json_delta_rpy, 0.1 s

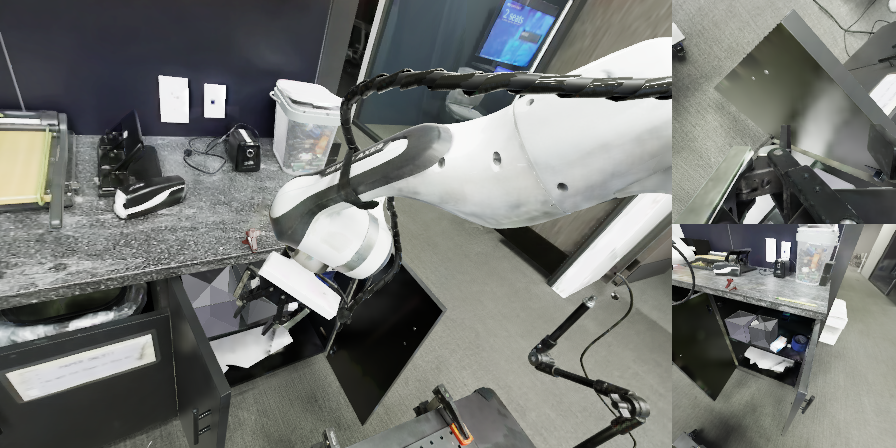R 556 245 22, -7 48 -88, 50 78 38, 60. Camera 185 362 566, 69 -43 -58, -36 -90 24

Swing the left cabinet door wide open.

{}
